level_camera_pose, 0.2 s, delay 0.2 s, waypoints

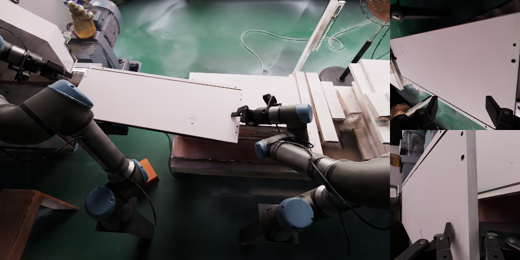R 188 851 585, -74 58 36, 58 81 -12, 40. L -578 724 712, 70 72 5, -70 66 28, 75. Camera 1219, 0 86 52, 100 1 0
R547713396426558536558581488040 L356681428570572505430566528075

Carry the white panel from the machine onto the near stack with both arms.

R562712404424557532557581491005 L351693433574567504433574509075
